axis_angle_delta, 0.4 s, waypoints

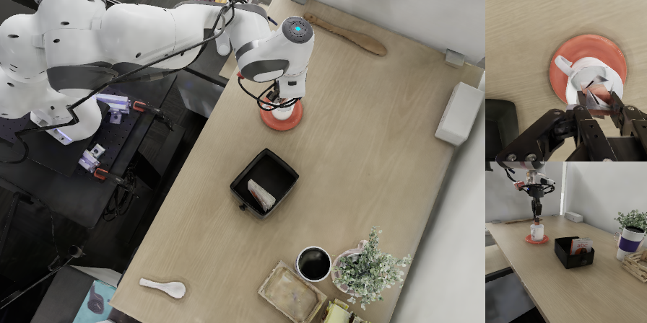R 564 288 128, -2 -1 -100, 30 95 -2, 28. Camera 683 -221 1292, -12 23 -97, 91 41 -1

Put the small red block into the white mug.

position: 0.4 0.3 -5.9; rotation: 0.40 -0.91 -0.04 0.9; gripper: 0.0
